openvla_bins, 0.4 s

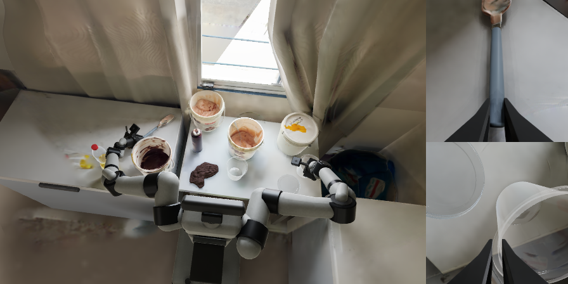R 504 165 1325, 4 34 94, 44 -85 29, 9. L -417 -23 1457, 50 -21 84, 74 60 -29, 13. Camera 1346, 2 -46 -89

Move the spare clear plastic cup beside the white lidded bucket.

128 128 128 128 128 128 16 128 132 137 128 128 128 0
